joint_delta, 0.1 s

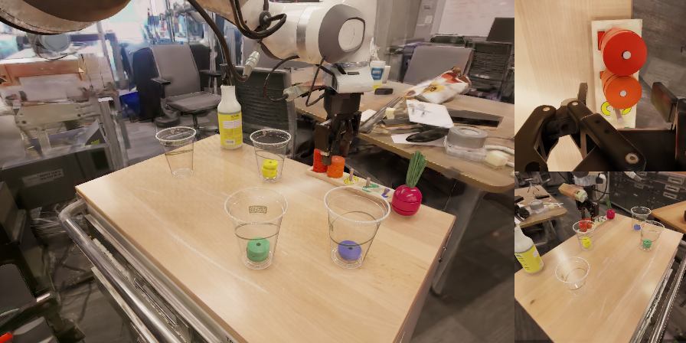R joints 0 58 -6 -56 6 115 89, 785 -42 58, 0 0 -100, 100 -7 0, 66. Camera 216 -332 355, 64 61 -47, 68 -73 -2

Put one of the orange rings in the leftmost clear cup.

R500498499498501499501495
